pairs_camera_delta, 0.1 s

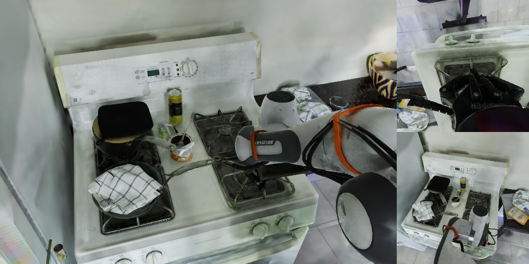R 197 166 1041, -1 74 67, -98 12 -15, 7. Camera 1039, 1 -74 -68

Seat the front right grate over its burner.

position x=-5 y=-4 z=+16 rotation rx=+0.0 ry=+0.2 rz=+0.4 grip=-7
